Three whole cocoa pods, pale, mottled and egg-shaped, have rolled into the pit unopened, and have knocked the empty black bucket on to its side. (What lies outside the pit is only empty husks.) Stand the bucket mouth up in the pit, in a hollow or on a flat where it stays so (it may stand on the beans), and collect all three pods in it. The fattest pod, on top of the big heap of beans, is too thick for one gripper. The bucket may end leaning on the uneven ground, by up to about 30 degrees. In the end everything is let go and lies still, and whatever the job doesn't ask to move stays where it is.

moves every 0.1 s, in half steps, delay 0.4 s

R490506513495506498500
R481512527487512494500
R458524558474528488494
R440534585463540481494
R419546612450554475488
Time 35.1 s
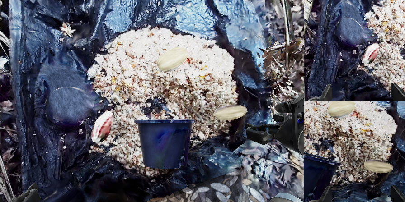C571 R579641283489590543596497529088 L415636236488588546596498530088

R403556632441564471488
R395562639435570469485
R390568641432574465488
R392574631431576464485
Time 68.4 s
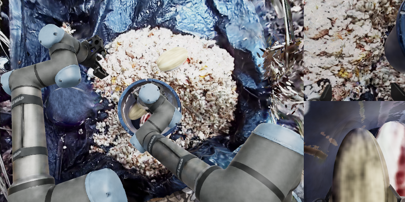C571 R487746327486598514568520429077 L446698358530594516542502409088

R511492496498502499511
R507472499
R506442496
R506416496
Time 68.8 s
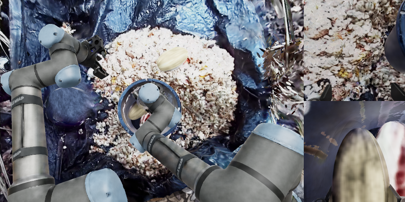C571 R487746326487598513568518429088 L446698358530594516542502409088

R505376494
R503342493
R503318493
R503304493
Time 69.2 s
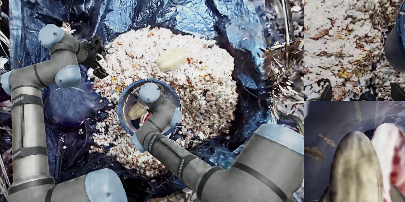C571 R488743326488598513568518429088 L446698358530594516542502409088

R515314507
R526330520498504499500
R551368556496508498500
R574402588496512498500
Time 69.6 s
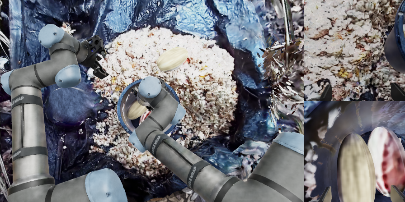C571 R488724325488598513568518429088 L446698358530594516542502409088

R597436621495516498500 L518500504
R615460644493520497500 L537498510
R626480658493522497500 L582496522499500497500
R633490667491524496500 L622496535
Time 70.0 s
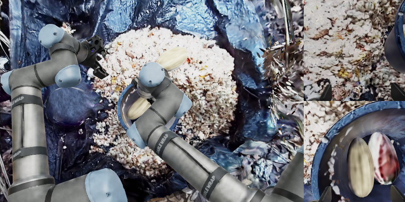C571 R492705329488599512567517427088 L446698358530594516542502409088

R636494671490524498500 L661494546498502495500
R637496674490524498500 L691492553496502494500
R638496672490524498500 L706494558497502492500
R636496671490524498500 L715496560497502492500
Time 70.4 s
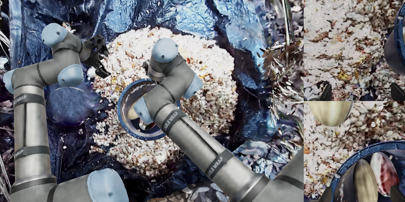C571 R505701346491599510561514422088 L451698360530594516542502409088

R628498659493522497500 L704516555496502494500
R619498646493520497500 L688534550498502495500
R602498625495516498500 L657550542
R588498608495514498500 L628562533497502497500
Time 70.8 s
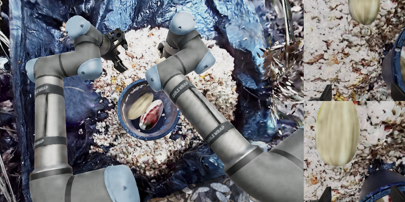C571 R521700367493599507553510416088 L474697367532593515542500409088

R569498581496512498500 L594558525
R552500561496508498500 L567552517
R535500540498506499500 L543538511
R522500525 L526524505
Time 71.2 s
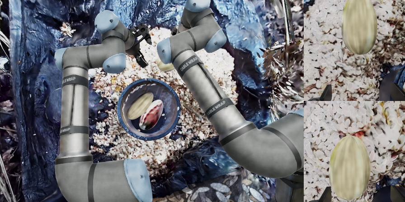C571 R535700384494600505546507411088 L495701373534593513541498409088

R511500514 L516514503
R506500507 L510508502
R503500503 L506504501
R504502502 L504504500
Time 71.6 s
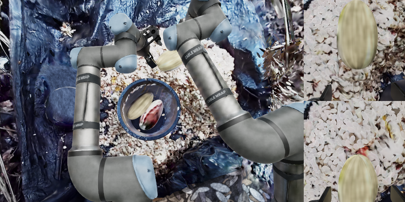C571 R540699391495600504543505410088 L502706375535593513541497409088

L504502500
hold
hold
hold
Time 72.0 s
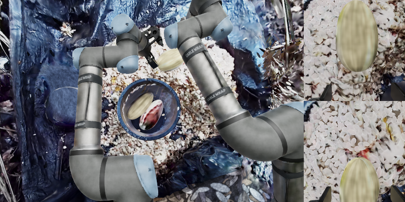C571 R541699392495600504543505410088 L503707375535593513541497409088

hold
hold
R502518501 L505518502502500496500
R504536502502502496500 L511536505
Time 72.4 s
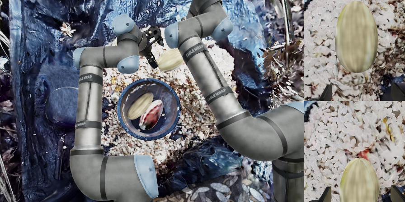C571 R541700392495600504542505410088 L503707375535593513541497409088

R507560503504502495500 L519562511503502493500
R511582505505502494500 L527584514504502491500
R510590507505502494500 L530594516504502491500
R508590506 L530596516503502493500
R508584506 L527586514
R506576505 L524576511
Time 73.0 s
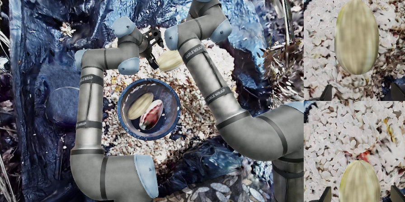C571 R542705393496600505542506409088 L505712376537592513540497409088

R505566502 L520566509
R505560502 L518560508
R500550500 L520548509
R495540498 L521536512
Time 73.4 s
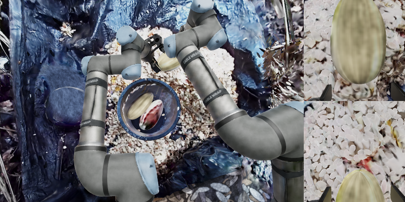C571 R543715393498600506541506409088 L508724377540591514540497408088

R489528495 L523520513
R484520493 L523508513
R483512494500500500460 L516502509502500501460
R486506496500500500460 L511500505500500500460
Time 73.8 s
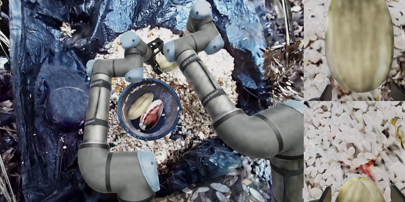C571 R544722394498600506541506409088 L511731378540591514539497408088

R492502499500500500460 L505498504500500500460
R495500498 L501496503
R496500498500500500460 L499496502500500500460
R496500498498498499460 L499496502500500500460
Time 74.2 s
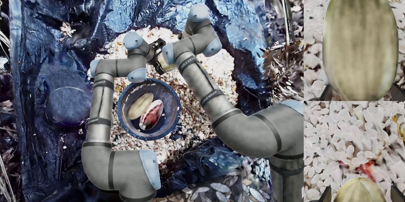C571 R542724393498600506541506409088 L513732379540590514539497408088

R496500498498498499460 L499496502502500501460
R496500498498498499460 L499496502502500501460
L499496502
L501496503
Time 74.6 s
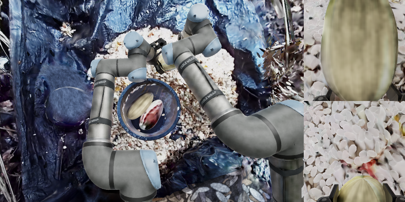C571 R542724394498600508541508409069 L513732379540591514539497408077

L501496503
L501496503
R496484498 L503478503
R495468498 L505460504
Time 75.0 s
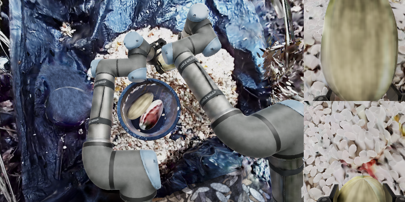C571 R542724394499600507542507409068 L513732379540591514539497408077

R495444498 L505436504
R495424498 L503416503
R494410495 L502402501
R490402493 L501394498
R487402485499500502490 L496392489502498501490
R484402477498498504490 L493392481
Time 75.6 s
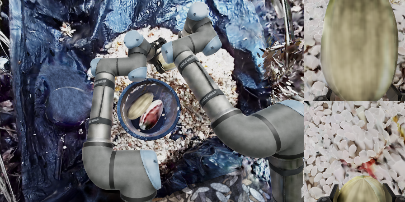C571 R542720394499600507542506409068 L513729379540591513539496408077

R475402458498496505490 L483390459501496503490
R465402441497496507490 L474388440500496504490
R456408417497494507490 L465394416499494506490
R450416401496492509490 L458400398499492508490
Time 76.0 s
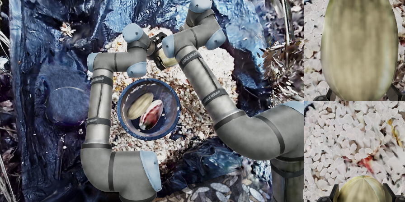C571 R542710393499600507542506409068 L513718378539591513540496408077

R444426387496492509490 L454412383499492508490
R441436379495490511490 L450420372499490508490
R437448373497490512490 L446432366498490510490
R437460368497490512490 L446444362498490510490
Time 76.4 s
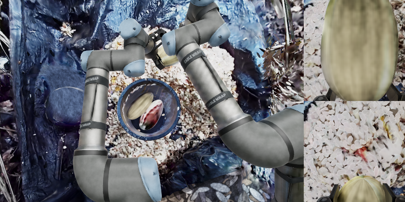C571 R539699386496600505543506410068 L510706371537592513542496409077

R436474366496490514490 L445458359498490510490
R434486365496488514490 L443470358498490510490
R434500365496488514490 L444484356498490510490
R432510364496488514490 L444496356498490510490
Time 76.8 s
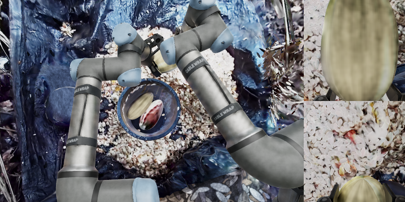C571 R532692372492600504546507412068 L504698355533593513545497411077

R433518362495488511490 L444506356498490510490
R435524363495490511490 L443512358498490510490
R434528365495490511490 L445516359498490510490
R436528366497490512490 L446516362498490510490
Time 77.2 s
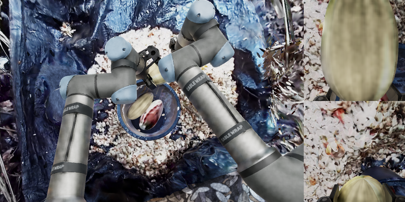C571 R525691356487599501550508413068 L497696338528595513549497413077

R440526376497490512490 L450516372498490510490
R445524388497492512490 L456514384498492510490
R455518410498492510490 L465510407499494508490
R464512429499494508490 L473506429499494506490
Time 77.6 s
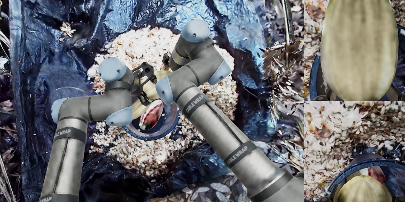C571 R518695340483599499553508415068 L490698321524596512553498415077

R473504453498496505490 L481502454
R480500471 L490498474
R488496483 L495496487
R491494491 L498494495
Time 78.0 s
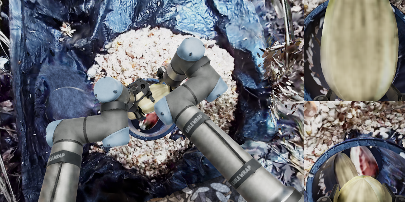C571 R512698327480598497555509417068 L485700307519597512556499417077

R492494494 L498494499
R493494497 L500494500
R493494497 L499494502
R493494497 L499494502
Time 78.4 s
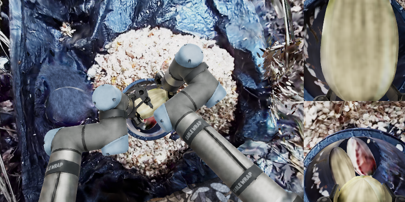C571 R511699324479598496556509417068 L484701304518598511556499417077

R495510498495500498490 L501510503495500496490
R496528498490500493490 L503528503491500491490
R496558498484500491490 L505556504486502487490
R497582501482500487490 L506580505482502485490
R497600503484500491490 L506598507486502487490
R495610502488500492490 L505610509491500491490
R494616504493498497490 L502614510494500495490
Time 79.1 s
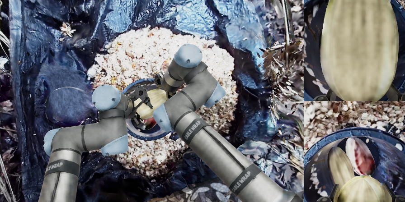C571 R511701324481598494556506417068 L484703304520598509557496418077

R492620503 L502618510
R493612501 L503610508
R491602500 L503602508
R491582500 L501582507
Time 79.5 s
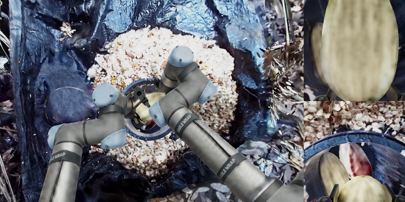C571 R511714325485598488556498417068 L484716304524597503556488418076

R491566500 L501564507
R491550500 L502550505
R492542499 L502540505
R492534499 L502534505
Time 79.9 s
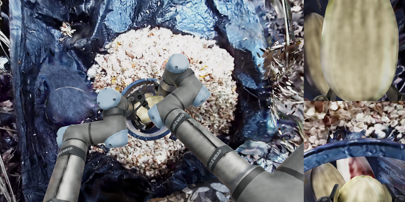C571 R511727325486598487556497417068 L484729305524597502556487418076

R492530499 L504530506
R492520499 L504520506
R492512499 L504512506
R492506499 L503504503
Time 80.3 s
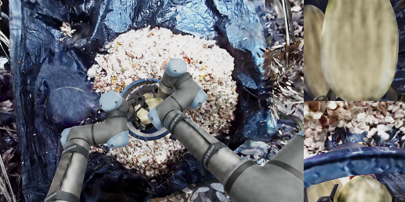C571 R511734325486598487556497417068 L484736305524597502556487418076

R493502497 L503500503
R493500497 L503498503
R493498497 L503498503
R493498497 L503498503
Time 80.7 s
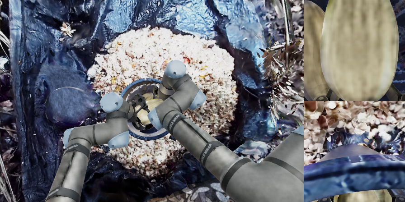C571 R511736325486598487556497417068 L484738305524597502556487418076

R493498497 L503496503
R496498500499500502520 L501496503503500499514
R497496501499500502520 L497496501503500499512
R497496501499500502520 L497496501503500499512
R499494502499500502520 L497494501503500499512
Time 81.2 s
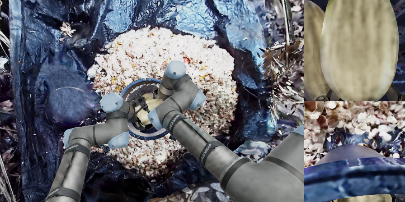C571 R511737325486598487556497417068 L484738305524597502556487418076

R501480503499500502520 L496480498501500498512
R506468505500500500506 L493466497
R510444507 L488442492
R513422510 L487422490
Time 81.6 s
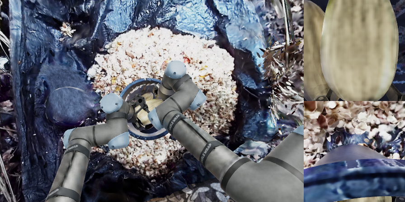C571 R510737325485598487556497417082 L484739305525597502556487418088

R518386513 L481384485
R526354516 L476352480
R535328520 L468328473
R542312523 L462312467
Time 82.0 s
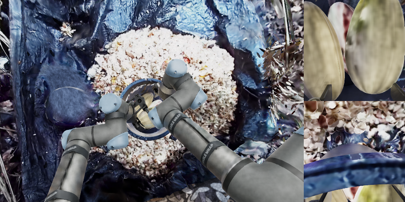C571 R511733326485598486556497417087 L483735304525597502556487418088

R546316525 L457316463
R549324529 L456326461
R544348524 L457348463
R540368523 L462370467
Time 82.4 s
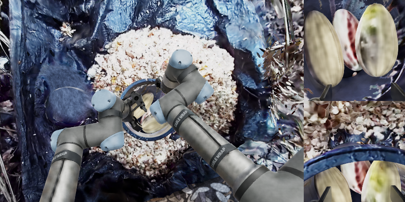C571 R514716327485598486556497417088 L480718301526597502556487418088

R531398518 L469398475
R525422513 L476422480
R517448510 L483448488
R510466507 L488466492
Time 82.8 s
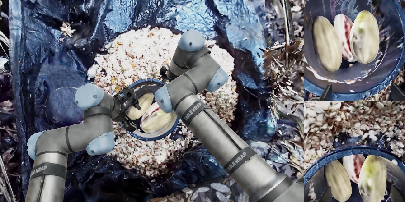C571 R520696331485598486556497417088 L476698297526597502556487418088

R506478505 L493480497
R504486502 L495486498
R502490501 L496490500
R502492501 L496492500
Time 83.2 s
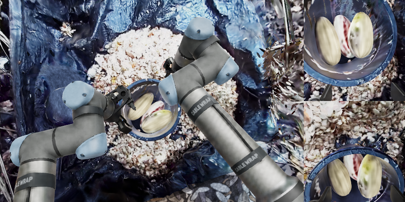C571 R522688332485598486556497417088 L473690295526597502556487418088

R502494501 L497494501
R502494501 L497496501
R500498500
R500498500
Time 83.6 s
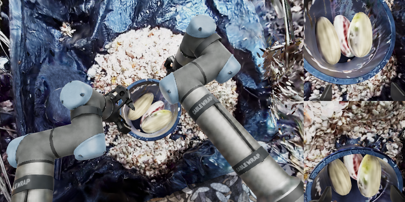C571 R523687332485598486556497417088 L473689294526597502556487418088

hold
hold
hold
hold
